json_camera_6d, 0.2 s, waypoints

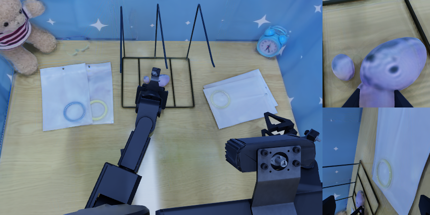R 329 52 781, -26 -65 71, 18 69 70, 79. L -26 -69 901, 6 -43 90, 98 19 2, 29. Camera 810, 9 -41 -91
{"right": {"position": [0.329, 0.052, 0.781], "rotation": [0.948, -0.313, 0.061, 0.183, 0.689, 0.701], "gripper": 0.079}, "left": {"position": [-0.026, -0.069, 0.901], "rotation": [0.174, -0.882, -0.438, 0.983, 0.185, 0.019], "gripper": 0.029}}

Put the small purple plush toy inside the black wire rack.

{"right": {"position": [0.329, 0.052, 0.781], "rotation": [0.948, -0.313, 0.062, 0.182, 0.689, 0.701], "gripper": 0.080}, "left": {"position": [-0.026, -0.069, 0.901], "rotation": [0.176, -0.878, -0.445, 0.982, 0.186, 0.021], "gripper": 0.059}}
